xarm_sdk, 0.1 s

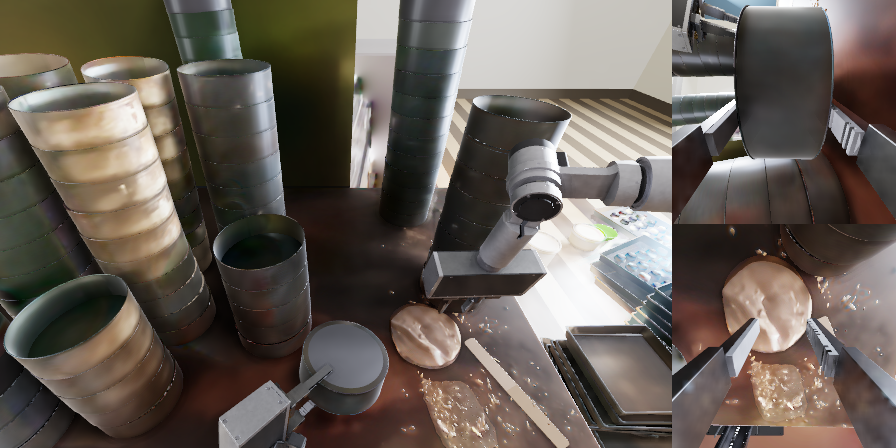R 506 -246 124, 24 0 -97, 1 -100 0, 40. L 382 7 95, 69 -68 -24, -19 16 -97, 56. Base. Head -4 39. Camera 135 -5 633, 78 -3 -63, -3 -100 1
right.set_servo_cartesian([506.4, -246.2, 124.3, -180.0, -14.1, 0.4])
right.set_gripper_position(370)
left.set_servo_cartesian([381.7, 7.3, 94.9, -104.1, -1.2, -134.3])
left.set_gripper_position(519)
base.move(0.0, 0.0, 0.0)
head.move(-4.0, 38.9)

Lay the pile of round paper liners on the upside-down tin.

right.set_gripper_position(376)
left.set_servo_cartesian([384.5, 7.6, 90.0, -104.9, 0.6, -135.6])
left.set_gripper_position(137)
base.move(-0.2, -0.2, 0.0)
head.move(-3.9, 38.7)
